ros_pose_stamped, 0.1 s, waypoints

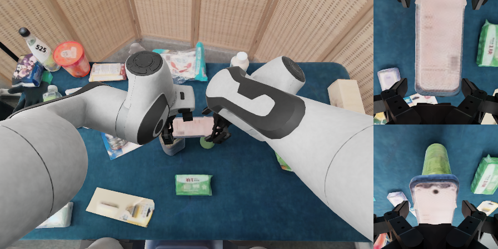R 421 -55 166, -6 48 -88, -99 -12 0, 85. L 413 63 166, 1 -7 -100, -99 -14 0, 85. Camera 146 -6 839, 38 2 -92, 5 -100 0
right_pose: {position: {x: 0.4214, y: -0.0548, z: 0.1662}, orientation: {x: -0.724, y: 0.644, z: 0.186, w: 0.164}}
right_gripper: {position: 0.0850}
left_pose: {position: {x: 0.4130, y: 0.0632, z: 0.1661}, orientation: {x: 0.755, y: -0.654, z: 0.027, w: 0.024}}
left_gripper: {position: 0.0849}

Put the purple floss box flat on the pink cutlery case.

right_pose: {position: {x: 0.4205, y: -0.0523, z: 0.1642}, orientation: {x: -0.723, y: 0.645, z: 0.187, w: 0.165}}
left_pose: {position: {x: 0.4086, y: 0.0570, z: 0.1677}, orientation: {x: 0.747, y: -0.664, z: 0.027, w: 0.023}}
left_gripper: {position: 0.0850}
